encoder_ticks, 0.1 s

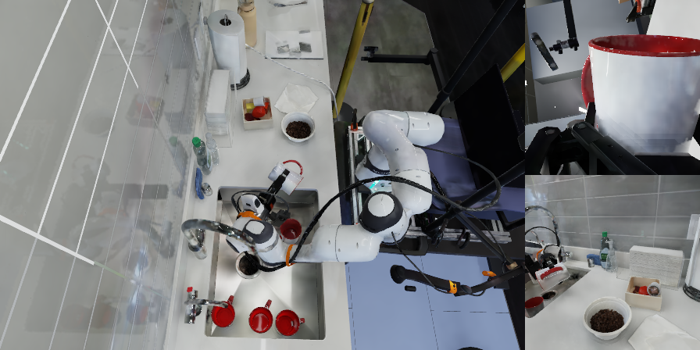R joints -91 -87 115 -98 13 72 39, 371 79 104, -50 -87 -6, 21 -6 -98, 80. Camera 419 673 1262, 3 -45 -89, -100 -7 0
1017,1055,3358,930,2197,2871,2495,80

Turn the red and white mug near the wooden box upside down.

1041,961,3302,962,2229,2817,2832,40
